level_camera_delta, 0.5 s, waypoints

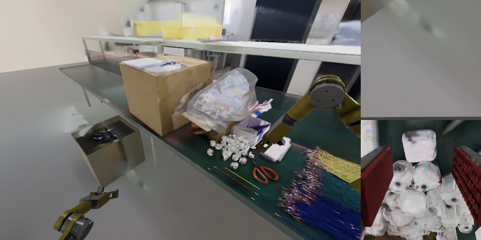R 344 473 501, -23 94 24, -63 5 -78, 43. L -427 807 515, -1 67 74, 100 -1 2, 83. Base. Camera 533, -1 53 85, 100 1 0

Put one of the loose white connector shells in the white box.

R493535510504497502501 L500500500 B500500500
